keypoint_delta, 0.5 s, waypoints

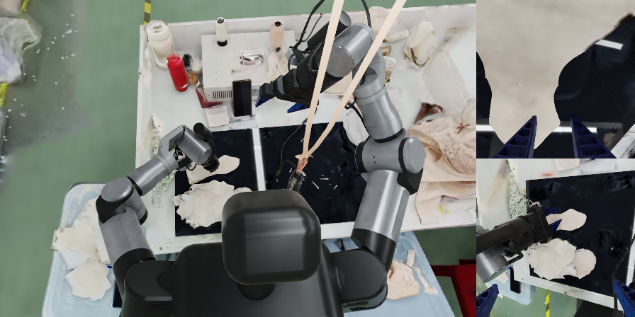R 87 793 497, -49 86 13, 87 48 10, 103. L -107 1173 509, 13 96 23, -36 -17 92, 33. Camera 1214, -1 92 40, 100 2 0

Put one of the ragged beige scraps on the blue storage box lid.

R500500500500500500500500500 L496477492501500503500501494
